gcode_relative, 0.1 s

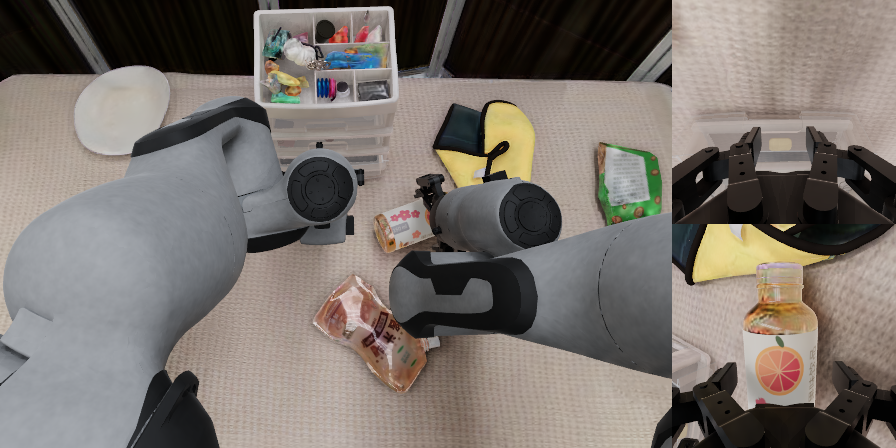R 547 -182 47, 35 14 -93, -86 -33 -38, 85. L 621 0 65, 48 3 -87, -4 100 1, 41. Camera 236 -24 834, 36 0 -93, 0 -100 0

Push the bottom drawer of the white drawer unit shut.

T1 G91 G1 X0.6 Y0.2 Z-1.6 A0.2 B0.0 C0.1 S84.6
T2 G91 G1 X1.3 Y-0.1 Z-0.1 A0.0 B0.0 C0.0 S41.3
